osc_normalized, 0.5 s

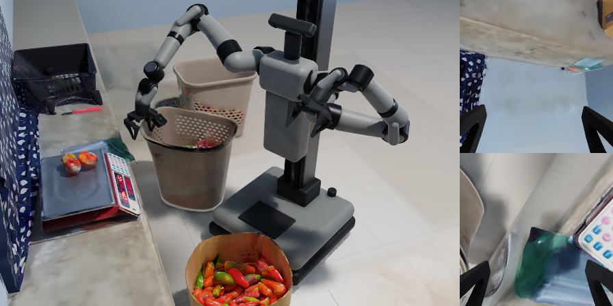R 409 -414 590, 9 -5 -99, 99 9 9, 88. L 321 244 835, 77 -1 -64, 3 100 1, 89. Base. Camera 1390 904 1594, -62 -55 -56, -66 75 0

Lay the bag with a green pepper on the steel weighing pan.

[-0.532, -0.072, -0.204, 0.253, 0.165, -0.762, -1.00, 0.000, 0.000, 0.000, 0.000, 0.000, 0.000, -0.98, 0.000, 0.000, 0.000]
